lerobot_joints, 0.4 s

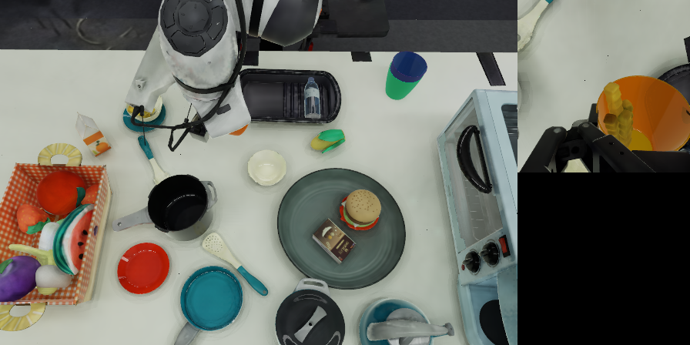R joints 5 28 -18 -105 2 114 -83, 536 -133 152, -35 -5 -94, -89 35 31, 76. Camera 972 -54 749, -45 0 -89, 1 100 0
{"j1.pos": 5.0, "j2.pos": 28.3, "j3.pos": -18.0, "j4.pos": -105.2, "j5.pos": 1.8, "j6.pos": 114.3, "j7.pos": -82.7, "grip.pos": 86}

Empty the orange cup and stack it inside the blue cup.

{"j1.pos": 0.3, "j2.pos": 36.3, "j3.pos": -15.6, "j4.pos": -94.6, "j5.pos": 22.5, "j6.pos": 109.7, "j7.pos": -61.1, "grip.pos": 41}
